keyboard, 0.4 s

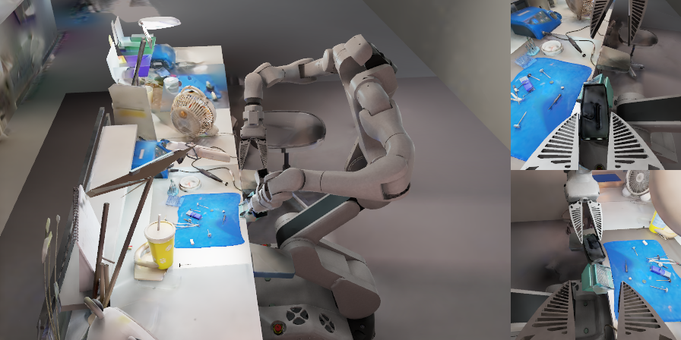R -7 1089 1612, 0 72 -69, -100 0 0, 81. L 13 1140 1428, -16 75 64, 95 -5 30, 50. Camera 1246, 0 56 83, 100 0 0

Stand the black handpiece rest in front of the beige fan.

R> d2 f13 s33 i2 q6 l1 L> a1 r6 w44 e8 j1 x4
